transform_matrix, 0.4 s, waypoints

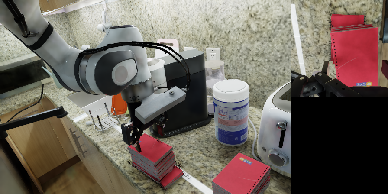R 542 74 117, 1 0 -100, -100 2 -1, 87. Camera 302 -333 498, 48 76 -43, 77 -60 -20
matrix: -0.018 -1.000 0.013 0.542 -1.000 0.018 0.005 0.074 -0.005 -0.013 -1.000 0.117; gripper: 0.087

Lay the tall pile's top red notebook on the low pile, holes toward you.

matrix: -0.511 -0.860 -0.006 0.567 -0.860 0.511 0.000 0.002 0.003 0.005 -1.000 0.129; gripper: 0.088
